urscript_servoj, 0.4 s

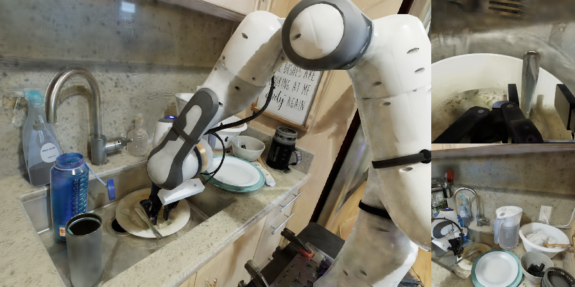R joints 25 33 -8 -127 12 159 12, 520 154 94, 0 0 -100, 8 100 0, 37. Camera 39 533 652, 58 -71 -40, -71 -68 17
servoj([0.4440, 0.5732, -0.1330, -2.2101, 0.2036, 2.7760, 0.2083])
rq_move(148)

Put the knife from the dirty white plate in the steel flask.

servoj([0.4495, 0.6452, -0.1172, -2.1966, 0.2385, 2.8283, 0.2294])
rq_move(151)
